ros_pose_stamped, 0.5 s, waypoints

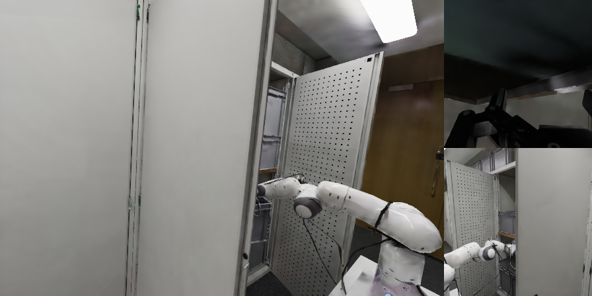R 953 134 337, 76 8 -65, -24 95 -17, 88. Camera -48 903 832, 80 -59 -9, -58 -81 9
pose: {position: {x: 0.9534, y: 0.1340, z: 0.3373}, orientation: {x: -0.149, y: 0.895, z: -0.028, w: 0.420}}
gripper: {position: 0.0876}

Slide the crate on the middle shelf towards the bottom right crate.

pose: {position: {x: 0.9525, y: 0.0320, z: 0.3221}, orientation: {x: -0.127, y: 0.904, z: -0.055, w: 0.403}}
